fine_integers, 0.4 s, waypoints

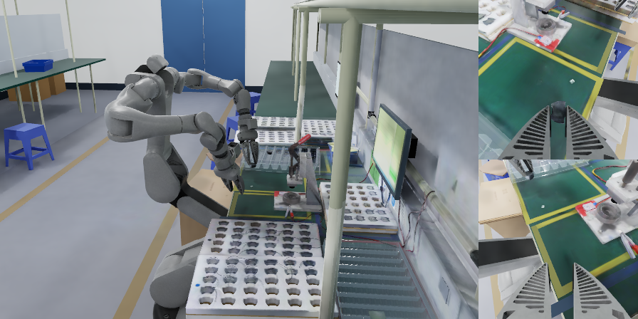R 358 -177 101, 19 49 -85, 91 -41 -4, 43. L 394 204 87, 20 -46 -86, -87 -48 5, 27. Camera 539 -1765 818, -10 93 -34, 99 11 0
35795,-17703,10112,-23113,-14726,-6317,4312,39404,20357,8704,23935,-13923,6025,2727

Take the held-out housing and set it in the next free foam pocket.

39114,-13053,11632,-21114,-17187,-6085,4404,41315,11627,11070,21328,-17013,6064,2300
